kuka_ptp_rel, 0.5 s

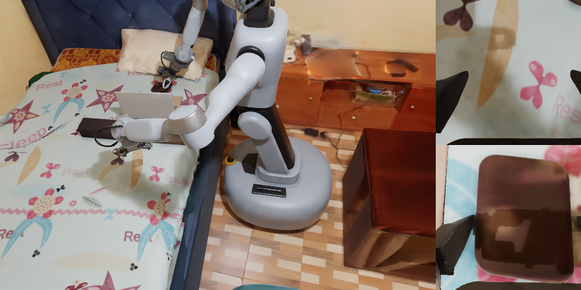R joints -147 -56 54 85 135 10 16, 584 -290 231, 56 3 -83, 6 -100 0, 98. L joints -50 -19 106 -95 -55 23 38, 468 331 378, 22 -38 -90, -86 -51 0, 98. Camera -147 1185 1489, 18 -64 -75, -98 -21 -6

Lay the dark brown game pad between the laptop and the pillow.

R: PTP_REL {A1 4.60, A2 1.81, A3 -1.15, A4 4.95, A5 -0.50, A6 -0.48, A7 1.65}
R: GRIP(97.9)
